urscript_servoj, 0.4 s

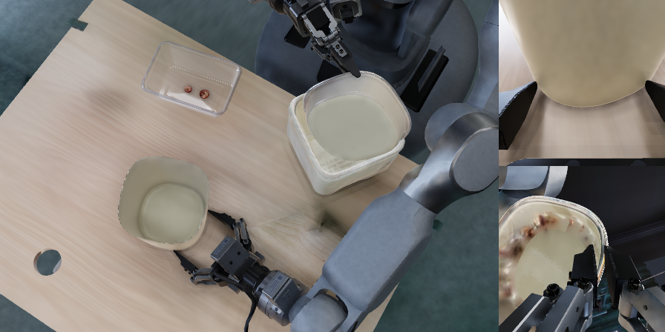R joints -140 -69 49 133 14 -27 87, 308 81 311, 48 85 22, 7 -29 95, 10. L joints 5 -83 30 -16 -38 -27 82, 580 -46 10, -11 -94 -31, -99 12 0, 94. Camera 723 165 1103, -26 -17 -95, -53 85 0
servoj([-2.4484, -1.2001, 0.8572, 2.3263, 0.2453, -0.4626, 1.5249]) # right
rq_move(228) # right
servoj([0.0890, -1.4456, 0.5252, -0.2731, -0.6655, -0.4627, 1.4239]) # left
rq_move(11) # left

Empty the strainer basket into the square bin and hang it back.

servoj([-2.5623, -1.1360, 0.8626, 2.2320, 0.0516, -0.5399, 1.5215]) # right
rq_move(255) # right
rq_move(17) # left
